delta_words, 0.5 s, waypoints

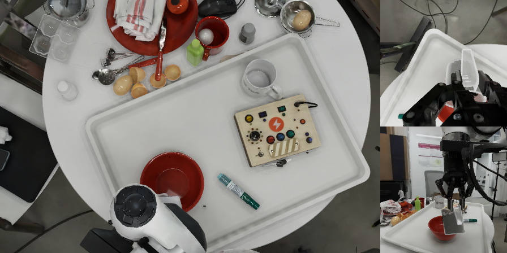R -112 1113 -22, -8 99 -12, -81 1 59, 26. Camera 1305, 0 98 19, 100 0 0

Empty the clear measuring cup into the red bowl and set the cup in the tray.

R left 3 up 9 ccw 1 close 26
